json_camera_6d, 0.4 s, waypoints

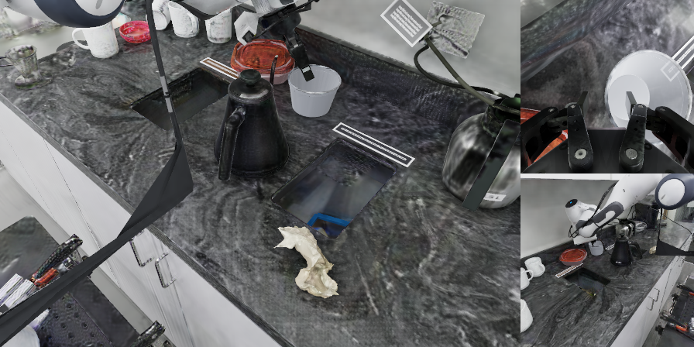R 109 -240 928, 44 71 55, 10 57 -82, 52. Camera 557, 0 -70 -72
{"arm": {"position": [0.109, -0.240, 0.928], "rotation": [0.890, -0.419, -0.180, 0.102, 0.568, -0.816], "gripper": 0.052}}

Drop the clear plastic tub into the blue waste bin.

{"arm": {"position": [0.110, -0.239, 0.929], "rotation": [0.891, -0.418, -0.177, 0.104, 0.567, -0.817], "gripper": 0.052}}
